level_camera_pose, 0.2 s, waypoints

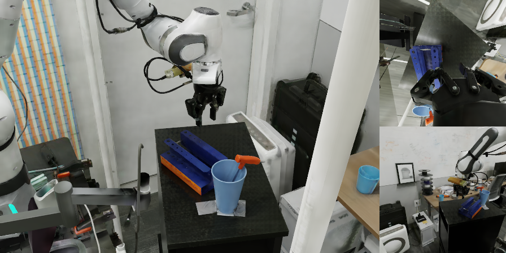R 43 761 1088, 0 100 -1, 78 0 63, 53. Camera 884, 0 59 81, 100 1 0
R511690522500600499578500563053

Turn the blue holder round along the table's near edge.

R509690510500600500576500565053
